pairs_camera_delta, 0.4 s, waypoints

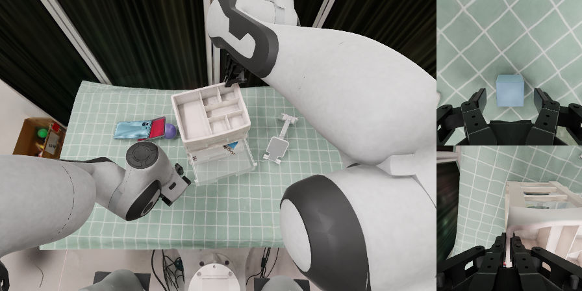R 32 -201 732, -27 44 86, 28 89 -36, 5. L -168 144 811, -1 38 93, -65 70 -29, 62. Camera 848, 1 -38 -93

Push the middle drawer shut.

R: position x=+0 y=+0 z=+0 grip=-4 | L: position x=+3 y=-27 z=-72 rotation rx=+0.3 ry=-1.3 rz=+7.2 grip=-40
